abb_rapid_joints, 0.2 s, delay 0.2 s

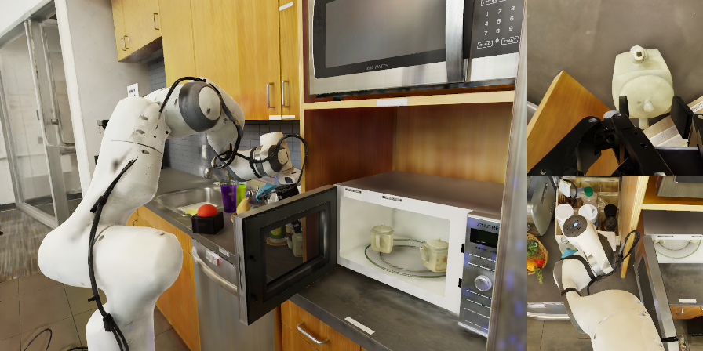R joints 27 27 -18 -100 -8 132 71, 681 87 98, 14 -21 -97, 82 57 -1, 44. Camera -231 -559 504, 74 65 -19, 65 -76 -4
MoveAbsJ [26.9,27.4,-18.1,-99.8,-7.6,131.7,70.8], vmax, fine, tool0;
g_MoveTo 44.3;

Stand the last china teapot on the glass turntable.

MoveAbsJ [37.6,18.5,-24.9,-114.4,-32.1,140.3,87.9], vmax, fine, tool0;
g_MoveTo 86.2;
